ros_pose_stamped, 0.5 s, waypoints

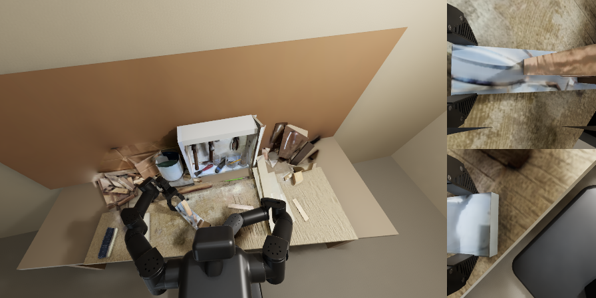R 181 9 27, 18 18 -97, -72 70 0, 79. L 427 265 31, -35 -35 -87, -72 69 1, 67. Camera -57 -53 1244, 63 -3 -77, -8 -100 -3
right_pose: {position: {x: 0.1806, y: 0.0090, z: 0.0266}, orientation: {x: -0.387, y: 0.913, z: 0.050, w: 0.117}}
right_gripper: {position: 0.0791}
left_pose: {position: {x: 0.4271, y: 0.2650, z: 0.0314}, orientation: {x: 0.381, y: -0.888, z: 0.098, w: 0.238}}
left_gripper: {position: 0.0668}

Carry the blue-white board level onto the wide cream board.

right_pose: {position: {x: 0.2038, y: -0.1865, z: 0.0575}, orientation: {x: -0.410, y: 0.903, z: 0.051, w: 0.119}}
right_gripper: {position: 0.0377}
left_pose: {position: {x: 0.4370, y: 0.0808, z: 0.0640}, orientation: {x: 0.398, y: -0.880, z: 0.109, w: 0.236}}
left_gripper: {position: 0.0265}
